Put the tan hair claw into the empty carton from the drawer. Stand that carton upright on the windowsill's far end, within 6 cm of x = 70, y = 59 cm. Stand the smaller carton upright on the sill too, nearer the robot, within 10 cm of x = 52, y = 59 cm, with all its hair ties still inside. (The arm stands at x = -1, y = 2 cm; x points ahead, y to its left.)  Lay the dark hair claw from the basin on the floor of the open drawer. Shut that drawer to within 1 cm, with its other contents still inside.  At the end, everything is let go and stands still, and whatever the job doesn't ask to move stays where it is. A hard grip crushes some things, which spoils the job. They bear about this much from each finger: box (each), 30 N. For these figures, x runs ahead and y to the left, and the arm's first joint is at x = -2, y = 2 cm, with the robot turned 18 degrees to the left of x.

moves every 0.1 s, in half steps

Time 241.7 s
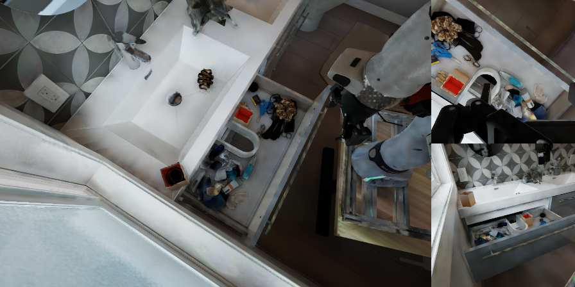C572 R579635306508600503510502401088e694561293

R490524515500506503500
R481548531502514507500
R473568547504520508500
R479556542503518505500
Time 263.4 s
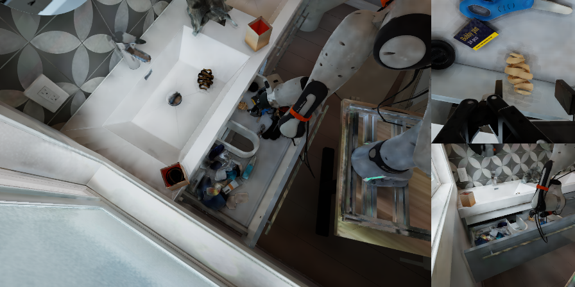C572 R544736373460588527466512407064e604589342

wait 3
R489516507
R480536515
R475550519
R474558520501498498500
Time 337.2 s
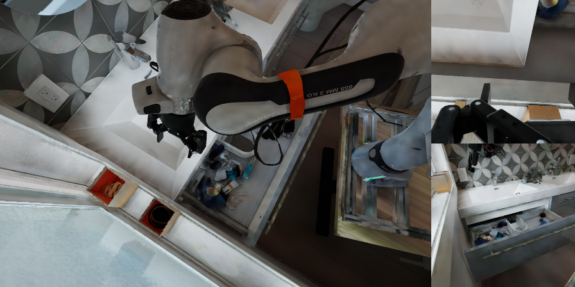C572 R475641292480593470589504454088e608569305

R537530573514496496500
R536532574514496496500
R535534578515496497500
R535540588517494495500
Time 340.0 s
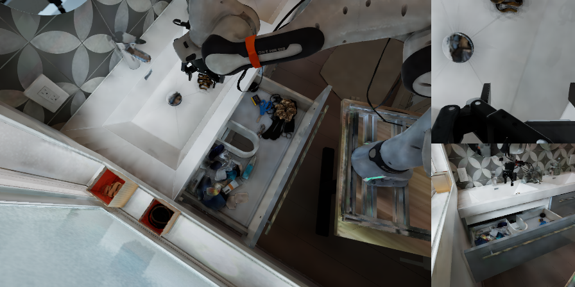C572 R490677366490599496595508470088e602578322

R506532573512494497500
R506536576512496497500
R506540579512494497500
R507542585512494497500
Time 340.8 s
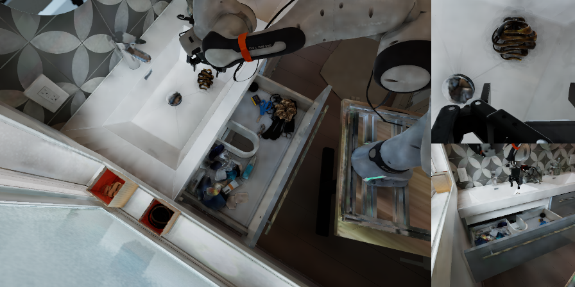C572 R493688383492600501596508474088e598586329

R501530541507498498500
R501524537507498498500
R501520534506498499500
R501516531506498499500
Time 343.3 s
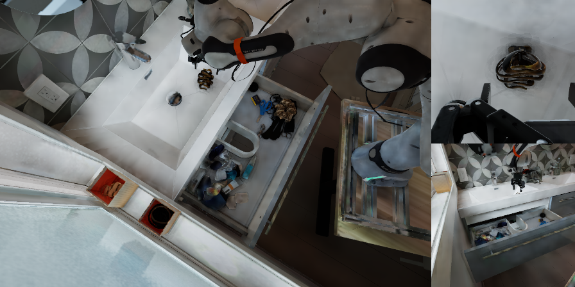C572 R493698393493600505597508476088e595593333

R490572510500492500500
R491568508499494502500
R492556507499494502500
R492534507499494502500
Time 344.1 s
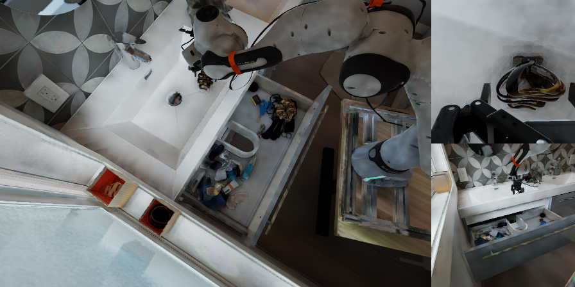C572 R492712394494600505597508476088e591602335

R498520503497494500500
R498520503
R496520502
R496514502
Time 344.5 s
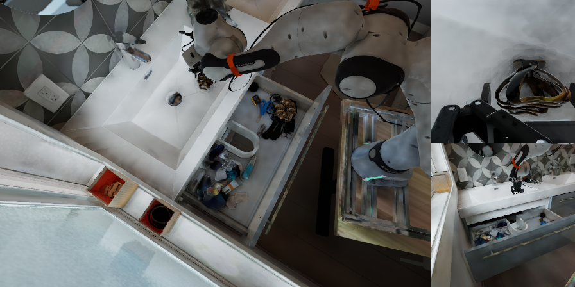C572 R492715394494600505597507476088e591604336

R496508502
R497502500
hold
hold
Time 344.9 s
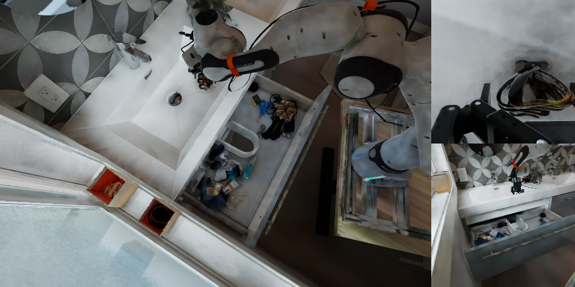C572 R491715394494600505597507478088e591604336

R500500500499498502460
R501502498499498502460
R500502497500500500460
R500502497500500500460
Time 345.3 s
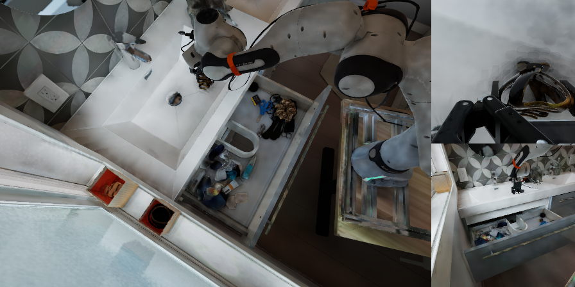C572 R491715395493600504597508479071e591604337

R501502496500500500460
R501502496500500500460
R501502496500500500460
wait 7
R502502497
R504502498
R504502498
R504502498
R504502498
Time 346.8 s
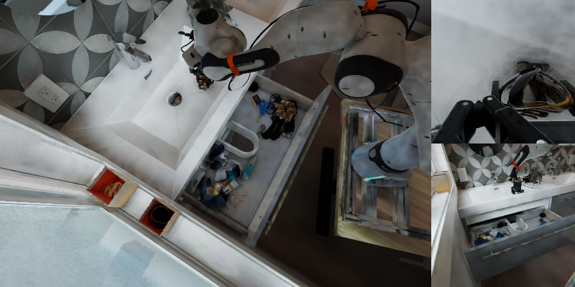C572 R491715394493600505597508479071e591604336

R504502498
R504502498
R504502498
R504502498
R504502498
R507462495
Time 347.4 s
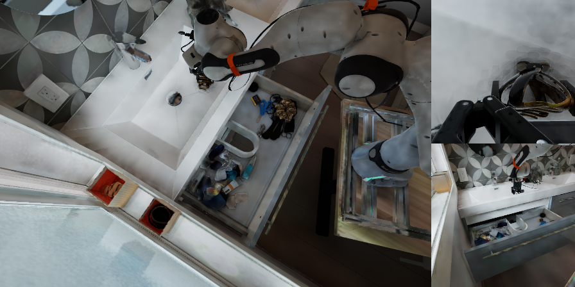C572 R491715394492600505597508479071e591604336

R509420495
R512380494
R514344496
R514368498
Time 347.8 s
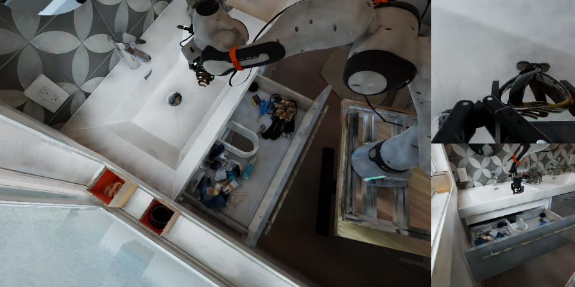C572 R491704393493600505598508479070e593598335

R513406500
R511448499
R507474501
R505482504
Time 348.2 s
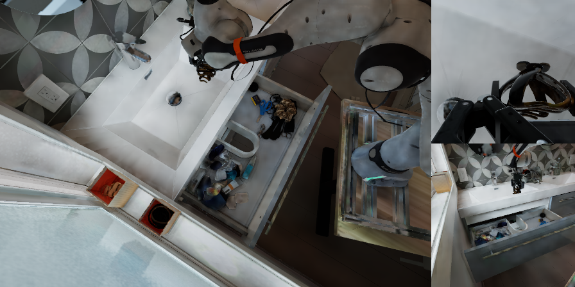C572 R493698392493600504598508479070e595593334

R501478506
R498476506
R498478506
R498484506
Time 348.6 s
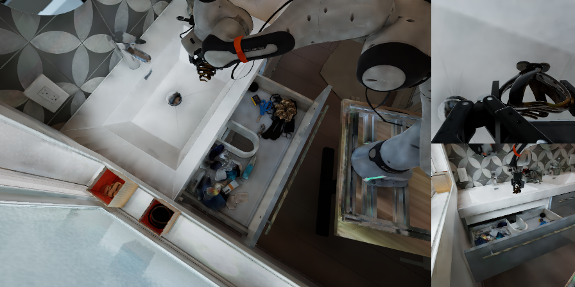C572 R493696392493600504598508479070e596592333

R498492506
R498500506
R498504503
R498506503
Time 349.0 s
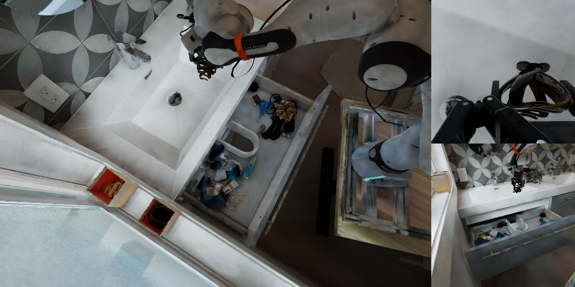C572 R493694393493600504597508479070e596592333

R496504502
R496504502
R496504502
R496504502
R496504502
R496504502
R497504500
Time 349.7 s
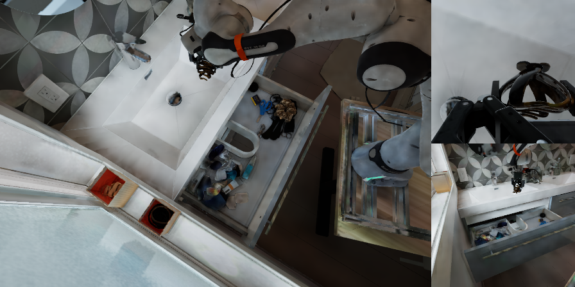C572 R493695393493600504597508479070e596592334

hold
hold
hold
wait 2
R514466486497516498490
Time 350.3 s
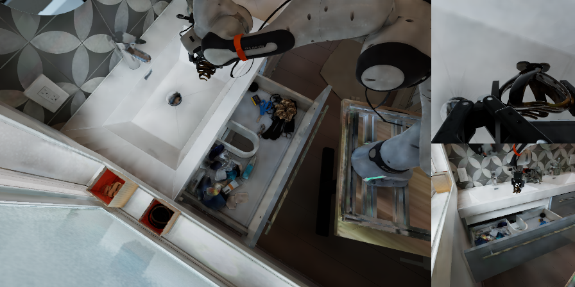C572 R493695393493600504597508478070e596592333

R527432473494532495490
R541402458492544491490
R549382447492548491490
R560390433492550491490
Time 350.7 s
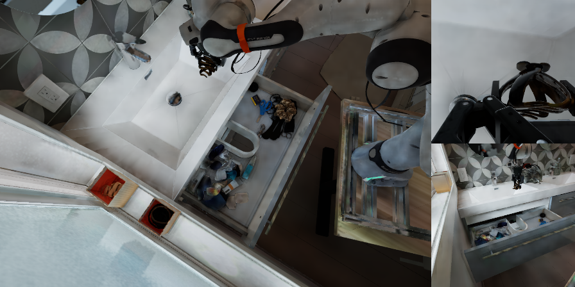C572 R496683390498600502591503458070e598587331

R574410423492552491490
R585446415495550491490
R591472411495548491490
R583488420496540492490
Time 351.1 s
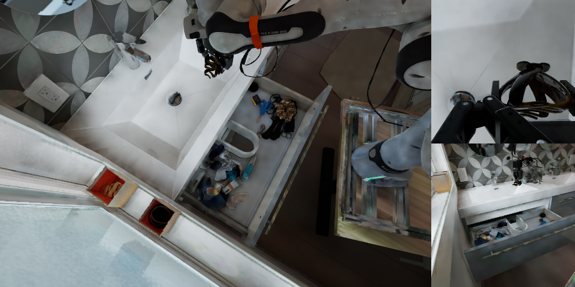C572 R502675381502600499579498439070e603579326

R584494419497538495490
R584494419498540496490
R578494427500536497490
R579492422501538498490
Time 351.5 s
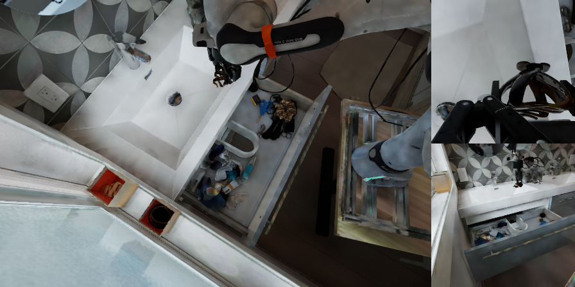C572 R512675369507600497564493424070e609571320

R580492421501540498490
R575494427500536500490
R578494424500536500490
R580494421500538500490
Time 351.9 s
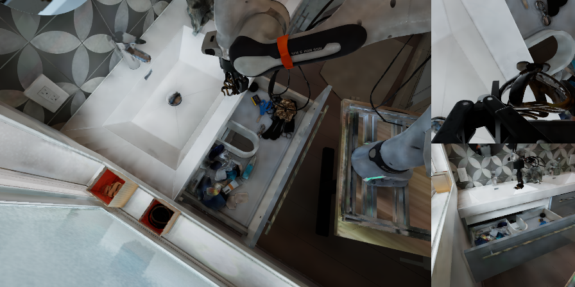C572 R520675359510599496549491413070e615565315

R575494427500536500490
R578494424501538498490
R578494421501540498490
R573494427503536500490
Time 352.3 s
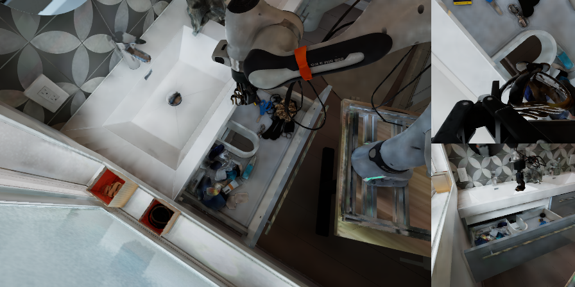C572 R528674349513599494532490406070e622561311

R574500426503538500490
R578504424501538498490
R575508431501536498490
R573522433501536498490
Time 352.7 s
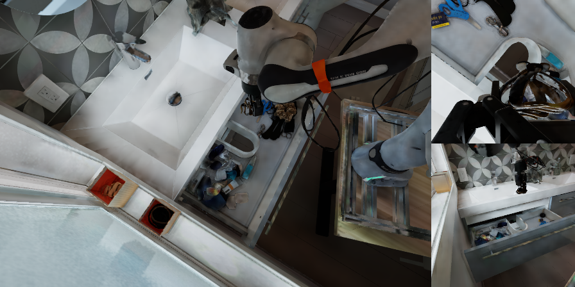C572 R537676339515599493514491401070e628558307

R572534435501536498490
R570544433500536497490
R567558438500532497490
R562568444500530497490
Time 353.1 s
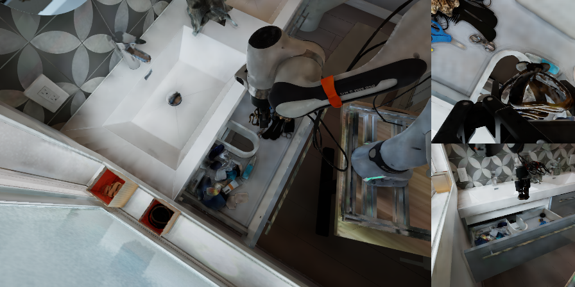C572 R545683331518598490497491400070e631557306

R558576452501528496490
R545560462500520497490
R539564467500518497490
R535574469500518497490
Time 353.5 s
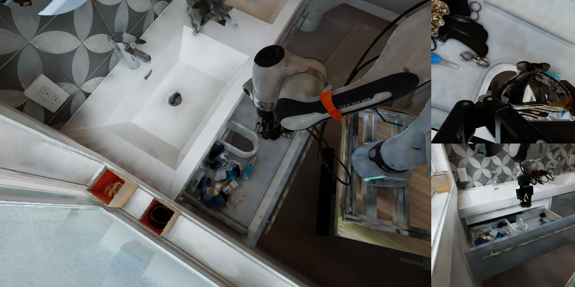C572 R551691327521597489487492401070e630557305

R536586470498520496490
R531574474498516496490
R533576475499516494490
R531580474501518496490
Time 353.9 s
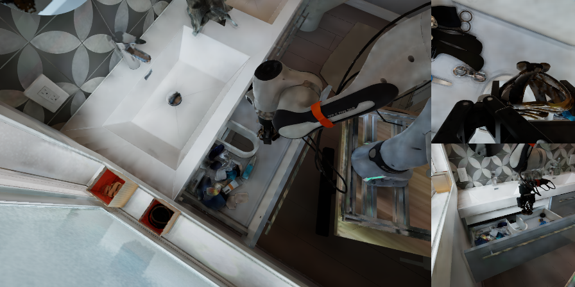C572 R555703323524596486478492403070e624559307

R534586470501518496490
R530572475501514496490
R529576477500512497490
R527580478500512497490
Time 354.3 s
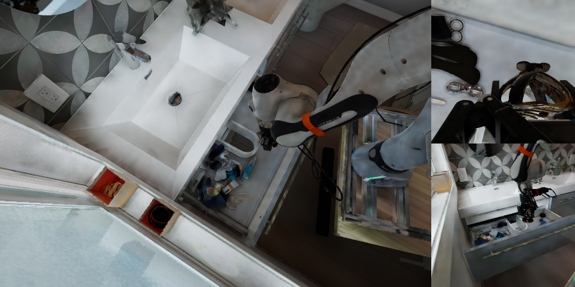C572 R558713320526595485472493404070e618562308

R530588478500514497490
R526574483501510498490
R525578484501508498490
R522582485503506500490
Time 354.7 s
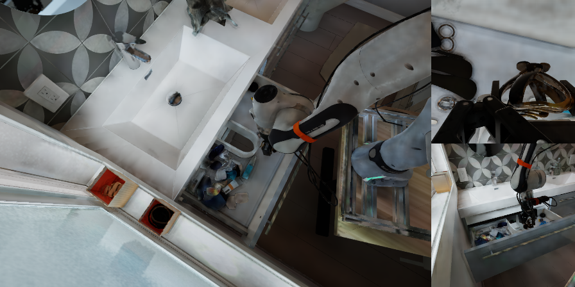C572 R562726318527595483468493406070e610568309

R521586486
R519574489
R517566491
R512556494
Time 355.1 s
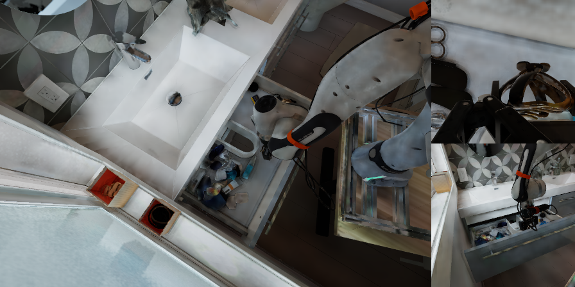C572 R564737316528595484466494406070e602574311

R508548496
R507540498
R506530499
R506524499
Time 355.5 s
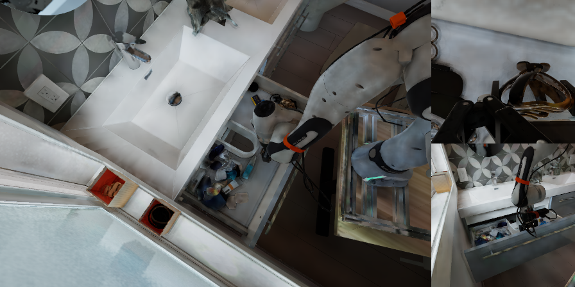C572 R565743316528595484466494406070e598578312

R506522499
R507520501
R507520501
R507520501
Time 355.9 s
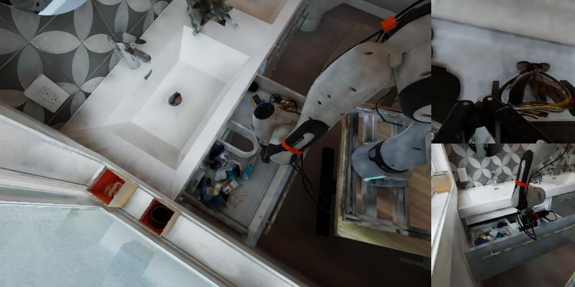C572 R565746315528595484466494406070e597580312

R506516502
R506510502
R506506505
R506502505
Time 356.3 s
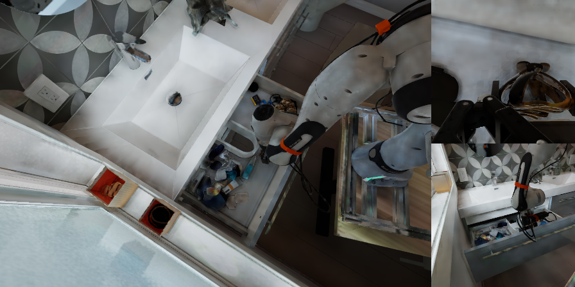C572 R565747315528595484466494406070e595581312

R506500505
R508500503
R508500503
R510500503
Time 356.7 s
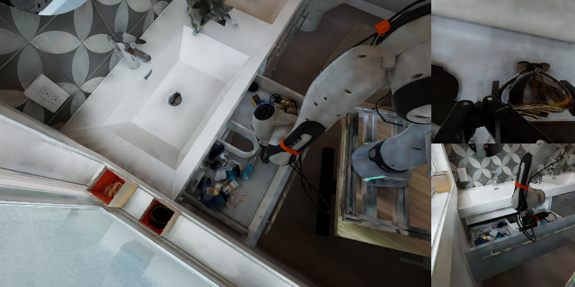C572 R565748315527595484466494406070e595581312

R509498502
R507498501
R503496500
R500496500
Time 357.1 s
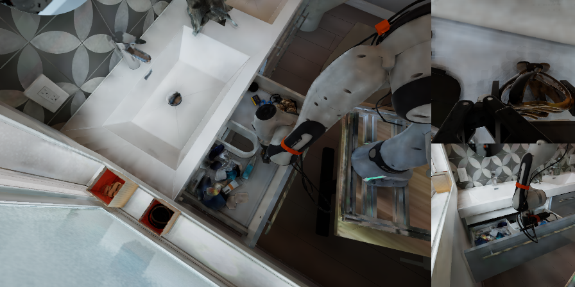C572 R566748316527595484466494406070e595581312

R500496500
R498496499
R498496499
R500496500
R500496500
R498496499
R500496500
R500496500
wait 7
R500500500500500500518
R500500500500500500518
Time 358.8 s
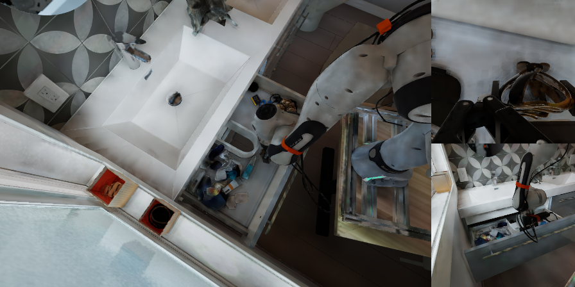C572 R566747316527595484466494406073e596581312

R500500500500500500518
R500500500500500500512
hold
hold
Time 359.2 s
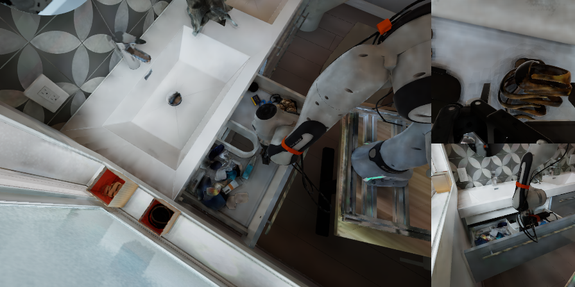C572 R566747316526595484466494406088e596581312

hold
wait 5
R491464505
R481428511
R472396516
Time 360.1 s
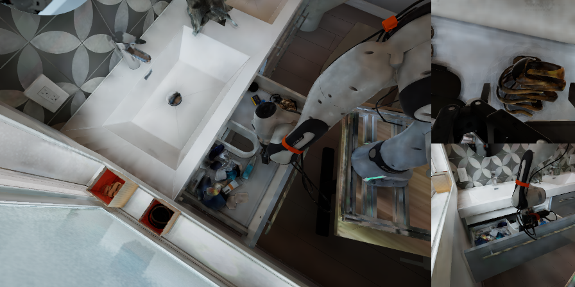C572 R564744316526595483466493406088e598578312

R470374522
R473364515504504501500
R478362505509506502500
R489362479513512506500
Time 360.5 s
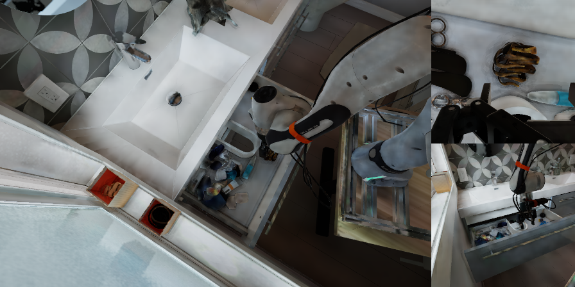C572 R558725317524596482463492407088e610567309

R498362455519518508500
R509366431521522512500
R517370417523526513500
R528398413520522513500
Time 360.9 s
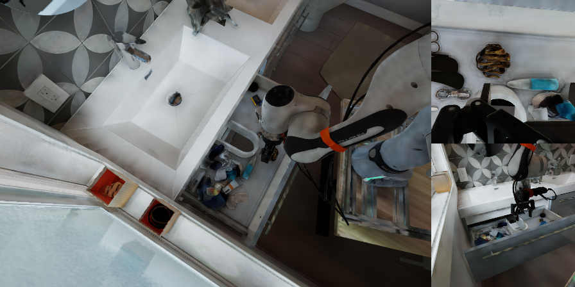C572 R556706307516598487454496411088e627558302

R534422415517518511500
R536444419514514511500
R525468449512508507500
R524482447511506509500
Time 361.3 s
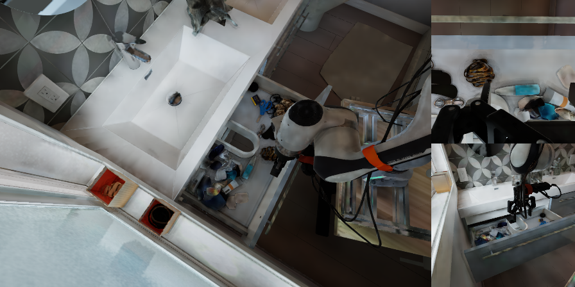C572 R561697294511599491449498414088e642553298

R521494441511504509500
R523498426510504510500
R516500441509502507500
R517498437508502509500
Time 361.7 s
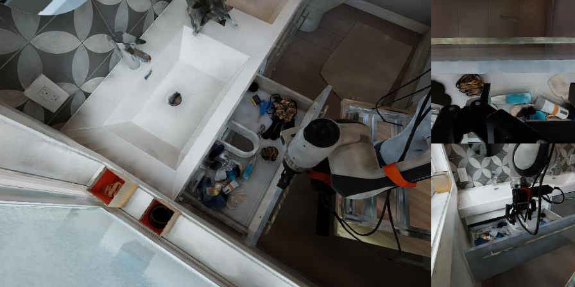C572 R566697284509599494448499414088e647553295

R518498432508502509500
R522498421507502511500
R517498437505502509500
R516500434505502509500
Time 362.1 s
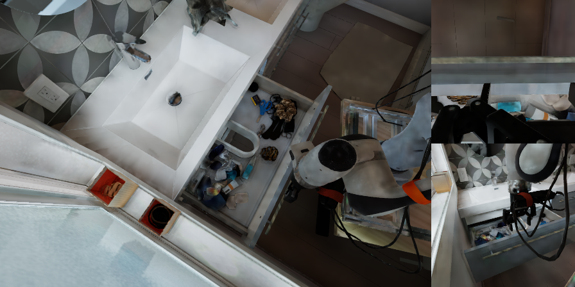C572 R569698275507600496449500414088e650552294

R516502428505502509500
R520504416505502509500
R513504432504502508500
R510526442504502508500
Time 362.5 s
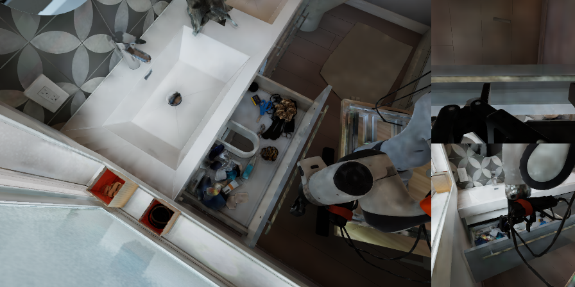C572 R573699264503600498448500414088e651552291

R504550450504502508500
R502560456502502507500
R497582465
R490590474
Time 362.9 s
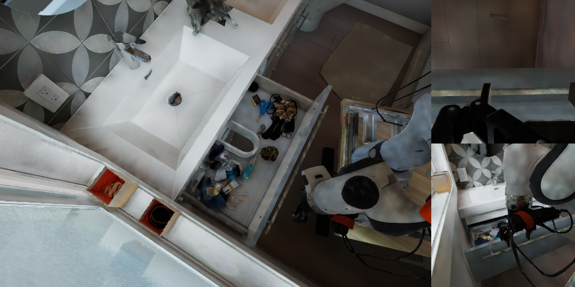C572 R575705260500600500448500414088e645553290

R485592483
R483572486
R479564488
R474554487
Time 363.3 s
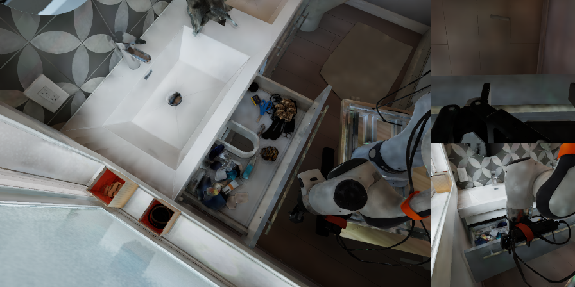C572 R576715260500600500448500414088e632556289

R474550487
R478546485
R482542484
R484538482
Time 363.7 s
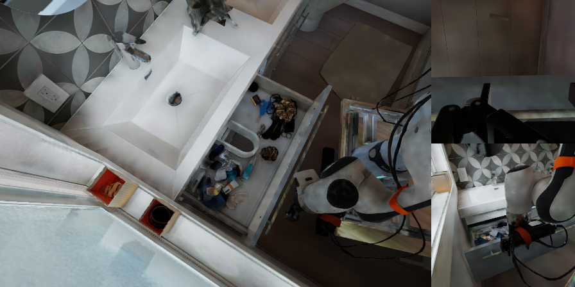C572 R575720260500600500448500415088e626559289

R482534484
R484534485
R483534486
R486530486
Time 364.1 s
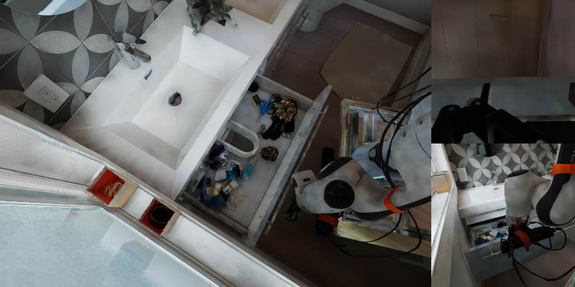C572 R574722260500600500448500415088e622560288

R486524486
R486518486
R486514486
R486512486
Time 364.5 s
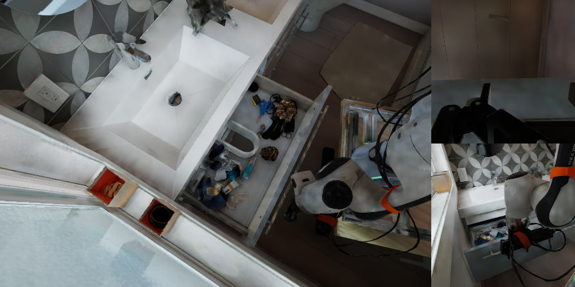C572 R574723260501600499448500415088e620561287

R487512487
R489512489
R493512492
R495508496
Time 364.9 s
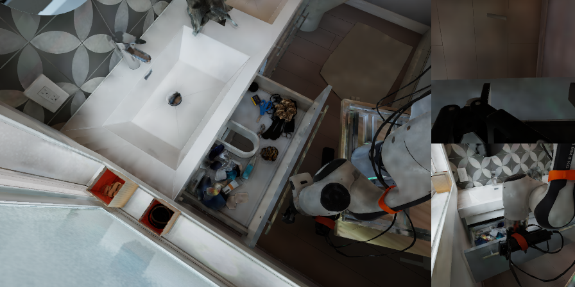C572 R573725258500600499448499415088e618562286

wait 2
R502496501
R502496501
R502496501
R502496501
R502496501
R502496501
R502496501
R502496501
R492496507
R486496512502500501500
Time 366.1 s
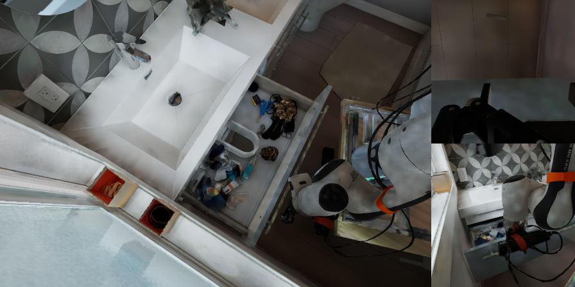C572 R572726258500600499448499415088e617563286

R476496517
R471496520503500502500
R467496522
R467498522503498502500
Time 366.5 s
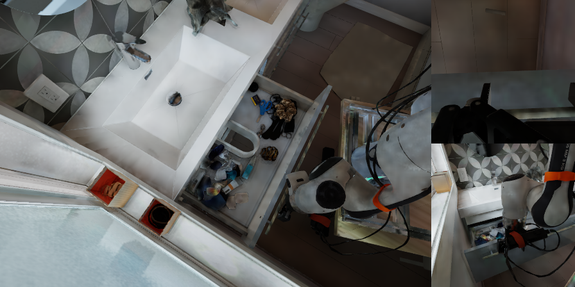C572 R569725260499600500447499415088e617563287

R459500526
R444500535505498504500
R424502547506498505500
R407502556506500505500
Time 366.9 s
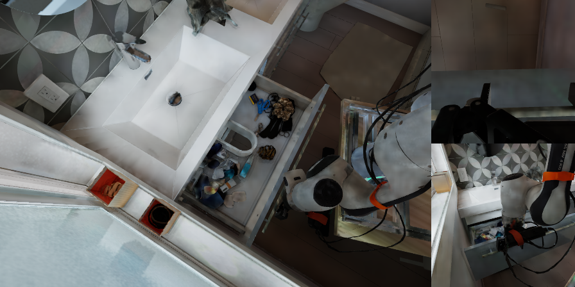C572 R566725262497600500448499415088e617563287

R392502565508500506500
R384504569507500508500
R399504560505500507500
R399504560505500507500
